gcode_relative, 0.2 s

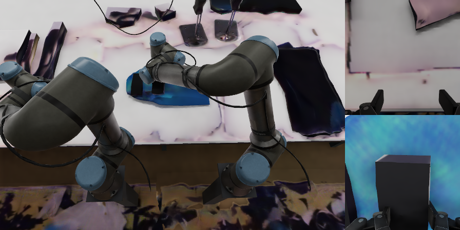R 564 62 47, 0 1 -100, -2 -100 -1, 57. L 319 589 117, 0 0 -100, -1 -100 0, 88. Camera -178 19 970, 49 -3 -87, -3 -100 2

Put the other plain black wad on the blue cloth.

T1 G91 G1 X5.1 Y23.8 Z-3.8 A0.1 B-0.1 C0.2 S17.5
T2 G91 G1 X0.0 Y0.0 Z0.0 A0.0 B0.0 C0.0 S87.2
